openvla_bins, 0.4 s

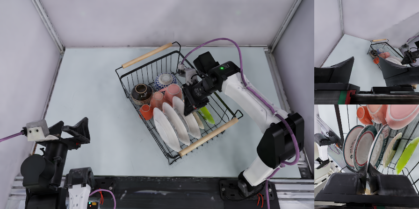R 111 27 880, -53 40 75, 73 -24 64, 5. L -263 55 719, 1 -87 49, 94 -16 -30, 85. Camera 958, -2 -51 -86

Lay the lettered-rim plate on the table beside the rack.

129 126 109 120 130 127 0 160 70 179 87 128 193 255
